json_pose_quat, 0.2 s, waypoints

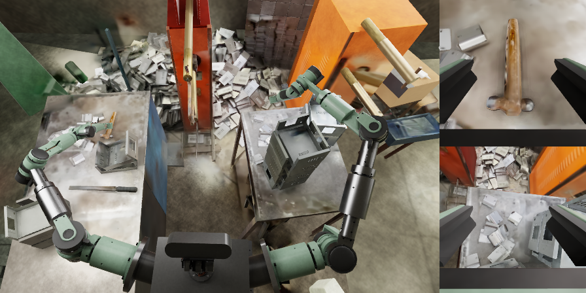R 751 -349 368, 55 -7 -83, 16 -97 19, 73. L 774 676 53, 67 -1 -74, -1 -100 0, 75. Camera -104 -48 1385, 49 1 -87, 3 -100 1
{"right": {"position": [0.751, -0.349, 0.368], "rotation": [0.070, 0.951, 0.106, 0.283], "gripper": 0.073}, "left": {"position": [0.774, 0.676, 0.053], "rotation": [0.002, 0.933, -0.006, 0.361], "gripper": 0.075}}

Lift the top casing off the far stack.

{"right": {"position": [0.756, -0.376, 0.353], "rotation": [0.057, 0.958, 0.091, 0.267], "gripper": 0.075}, "left": {"position": [0.772, 0.676, 0.050], "rotation": [0.004, 0.935, -0.007, 0.356]}}
